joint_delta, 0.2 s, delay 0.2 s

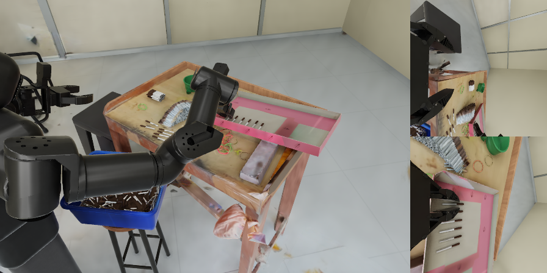R joints -71 -29 42 -61 -80 69 -40, 700 -278 38, 62 -10 -78, 0 -99 13, 18. L joints 3 7 10 -156 15 77 -4, 473 226 99, 94 -16 -31, -16 -99 3, 94. Camera -141 -671 695, 66 39 -64, 51 -86 0

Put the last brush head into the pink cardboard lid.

R481498491500478521478501
